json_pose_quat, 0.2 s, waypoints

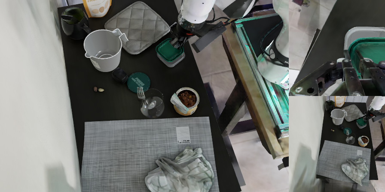R 338 -149 64, 9 -14 -99, 87 50 1, 14. Camera 607 496 1039, -9 -42 -90, -98 20 0
{"arm": {"position": [0.338, -0.149, 0.064], "rotation": [0.075, 0.499, 0.862, -0.039], "gripper": 0.014}}

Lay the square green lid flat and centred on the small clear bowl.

{"arm": {"position": [0.333, -0.148, 0.062], "rotation": [0.072, 0.497, 0.864, -0.044], "gripper": 0.000}}
